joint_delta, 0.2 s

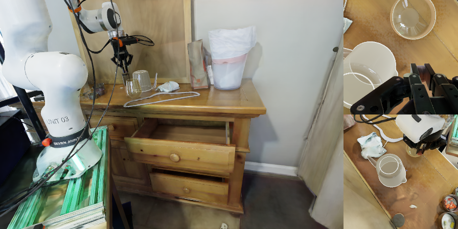R joints 55 2 9 -125 -3 127 -37, 243 484 157, 2 -1 -100, -97 -23 -2, 15. Camera 202 -590 352, 24 86 -45, 94 -32 -9

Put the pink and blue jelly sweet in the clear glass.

R480436483440524491520485
